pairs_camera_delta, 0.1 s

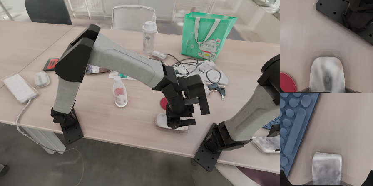R 524 197 509, 20 62 76, 3 77 -63, 46. L 143 119 561, 42 63 65, -14 76 -64, 63. Camera 542, 0 -64 -77

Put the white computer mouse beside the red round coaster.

R: position x=+0 y=+0 z=+0 grip=-11 | L: position x=+10 y=+5 z=+15 rotation rx=+0.1 ry=+0.3 rz=-1.5 grip=-7
